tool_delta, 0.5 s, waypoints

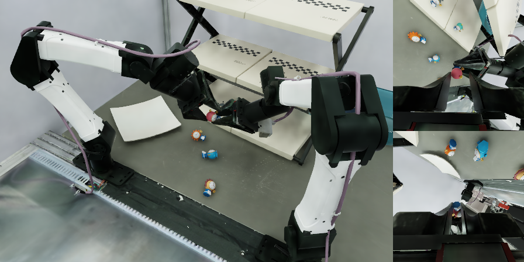R 63 537 681, -70 64 33, -5 41 -91, 21. L 39 502 672, 64 64 43, 73 -68 -7, 47. Camera 700, 0 65 76, 100 0 0

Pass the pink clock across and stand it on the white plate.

R499500500500500499484 L493491510502497503465
